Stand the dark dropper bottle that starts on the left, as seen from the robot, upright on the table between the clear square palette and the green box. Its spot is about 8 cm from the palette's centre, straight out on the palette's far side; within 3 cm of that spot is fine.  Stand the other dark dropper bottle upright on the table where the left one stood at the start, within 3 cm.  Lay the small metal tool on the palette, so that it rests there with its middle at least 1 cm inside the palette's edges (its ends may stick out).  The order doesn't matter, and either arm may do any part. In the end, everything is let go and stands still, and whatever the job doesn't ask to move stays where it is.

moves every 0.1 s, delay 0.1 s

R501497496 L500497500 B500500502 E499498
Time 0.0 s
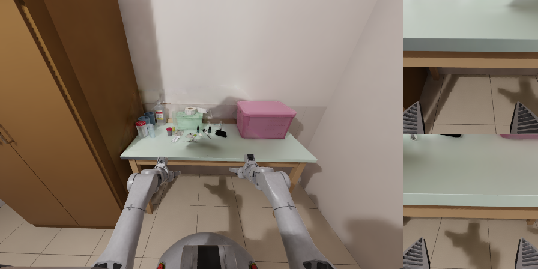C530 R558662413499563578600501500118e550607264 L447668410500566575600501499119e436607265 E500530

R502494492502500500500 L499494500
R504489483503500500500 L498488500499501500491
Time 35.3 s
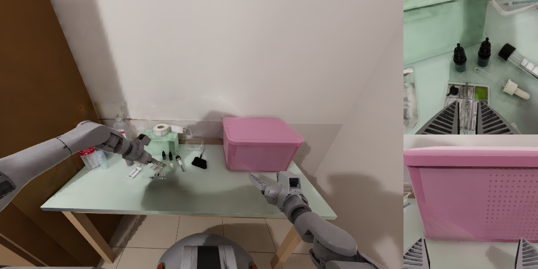C530 R574617367500534594600500500118e558590204 L436635407524582552592499460026e391541287 E500530

L484463471499500501538
L485473477499500502536
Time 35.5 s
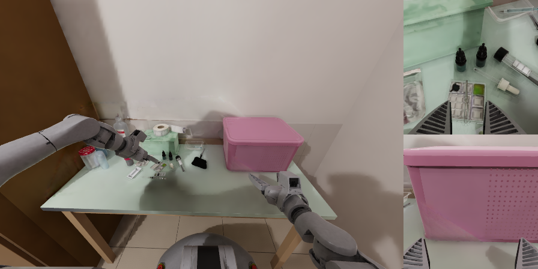C530 R574617367500534594600500500118e558590204 L434627402524581553591499460053e388537282 E500530

L489482484500500502518
L495492491500500501509
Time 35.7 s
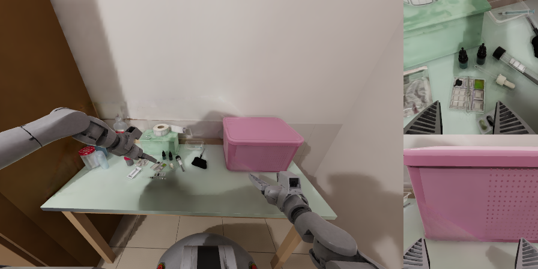C530 R574617367500534594600500500118e558590204 L432622398524582552591500459075e386533278 E500530

L497498496
hold
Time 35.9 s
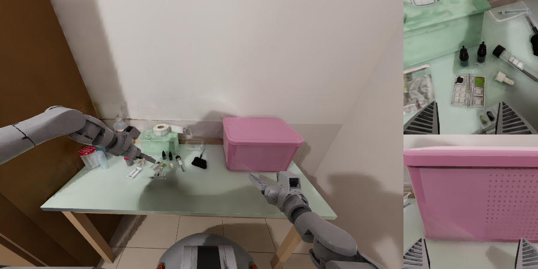C530 R574617367500534594600500500118e558590204 L431621397523582552591500459080e385531277 E500530

hold
hold
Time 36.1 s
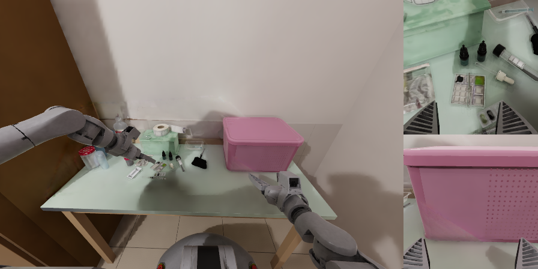C530 R574617367500534594600500500118e558590204 L431621396523582552591500459080e385531277 E500530

hold
hold
hold
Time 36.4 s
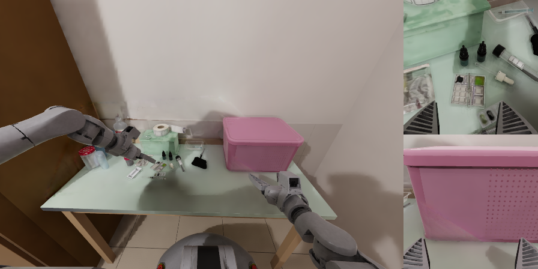C530 R574617367500534594600500500118e558590204 L431620396523582552591500460080e385531277 E500530

hold
hold
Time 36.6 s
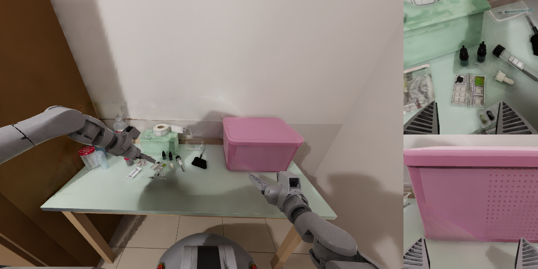C530 R574617367500534594600500500118e558590204 L431620396523582552591500460080e385531277 E500530

hold
hold
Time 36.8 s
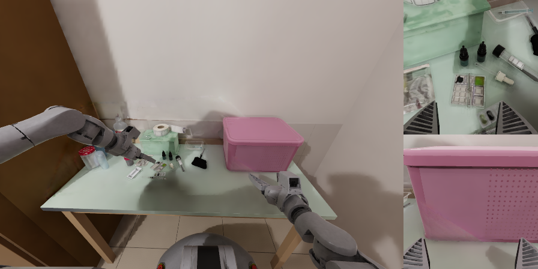C530 R574617367500534594600500500118e558590204 L431620396523582552591500460080e385531277 E500530

hold
hold
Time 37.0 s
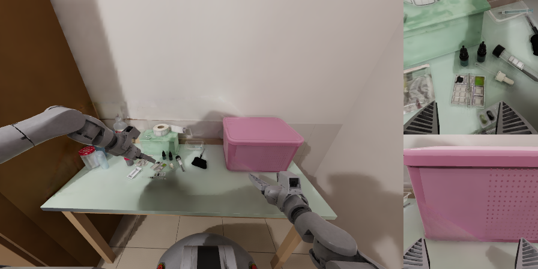C530 R574617367500534594600500500118e558590204 L431620396523582552591500460080e385531277 E500530

hold
hold
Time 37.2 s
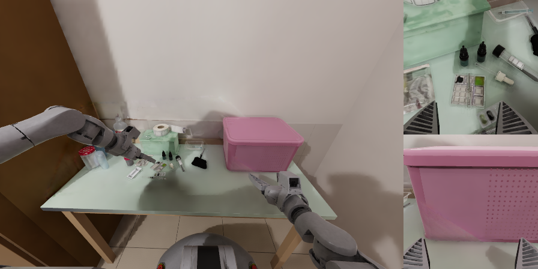C530 R574617367500534594600500500118e558590204 L431620396523582552591500460080e385531277 E500530

hold
hold
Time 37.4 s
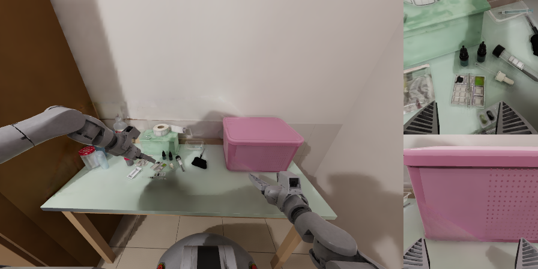C530 R574617367500534594600500500118e558590204 L431620396523582552591500460080e385531277 E500530

done
